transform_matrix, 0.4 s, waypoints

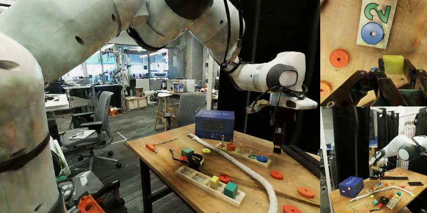R 725 -175 63, 2 2 -100, 99 15 2, 29. Camera 34 -300 355, 64 74 -21, 75 -66 -3
matrix: -0.155 0.988 0.017 0.725 0.988 0.155 0.017 -0.175 0.015 0.019 -1.000 0.063; gripper: 0.029

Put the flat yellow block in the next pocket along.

matrix: -0.123 0.992 0.000 0.554 0.992 0.123 0.000 -0.098 0.000 0.000 -1.000 0.071; gripper: 0.000
